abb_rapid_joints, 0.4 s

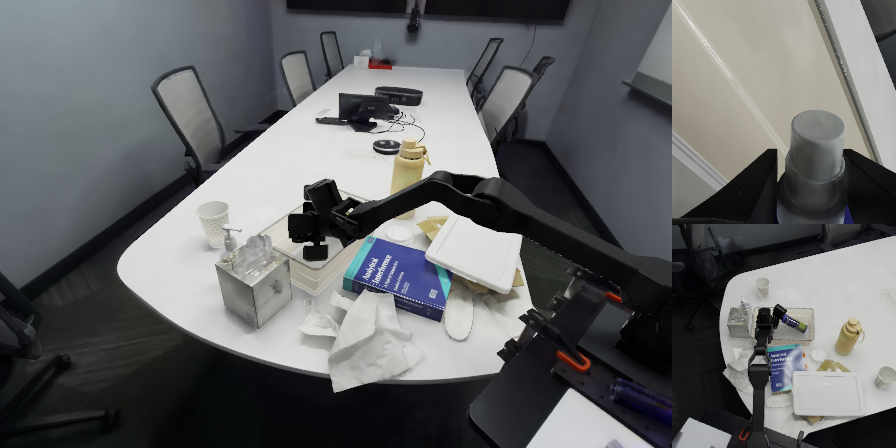R joints 19 167 124 13 22 -61, 677 166 103, 88 -9 -46, 41 -33 85, 22. Camera 70 572 602, 63 -53 -57, -63 -77 3
MoveAbsJ [19.2,166.5,124.0,12.6,22.2,-61.4], vmax, fine, tool0;
g_MoveTo 22.5;

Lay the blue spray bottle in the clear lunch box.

MoveAbsJ [19.2,169.2,125.5,13.7,22.3,-61.4], vmax, fine, tool0;
g_MoveTo 0.0;
